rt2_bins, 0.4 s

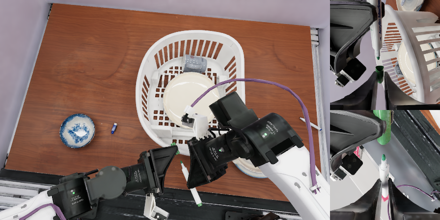R 123 -65 234, -38 62 -69, 33 -61 -73, 12. L 186 -13 230, 34 -89 -31, -15 28 -95, 11. Camera 144 3 778, 26 3 -96, 11 -99 0

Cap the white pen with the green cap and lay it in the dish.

0 128 128 128 128 128 128 255 126 127 127 127 132 127 255
